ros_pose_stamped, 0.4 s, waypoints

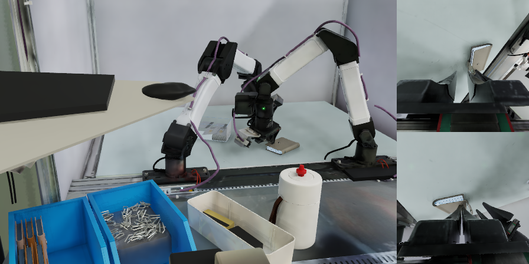R 182 -52 32, 29 -14 -95, 85 49 19, 0. L 261 -56 42, -32 -42 -85, -71 -48 51, 24. Camera -1033 393 534, 93 -14 -35, -15 -99 0
right_pose: {position: {x: 0.1818, y: -0.0515, z: 0.0317}, orientation: {x: 0.504, y: 0.848, z: 0.015, w: 0.164}}
right_gripper: {position: 0.0000}
left_pose: {position: {x: 0.2607, y: -0.0560, z: 0.0423}, orientation: {x: 0.860, y: -0.429, z: -0.053, w: 0.272}}
left_gripper: {position: 0.0244}

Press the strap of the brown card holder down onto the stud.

right_pose: {position: {x: 0.1719, y: -0.0568, z: 0.0189}, orientation: {x: 0.508, y: 0.850, z: -0.001, w: 0.137}}
left_pose: {position: {x: 0.2479, y: -0.0618, z: 0.0379}, orientation: {x: 0.859, y: -0.430, z: -0.051, w: 0.272}}
left_gripper: {position: 0.0240}
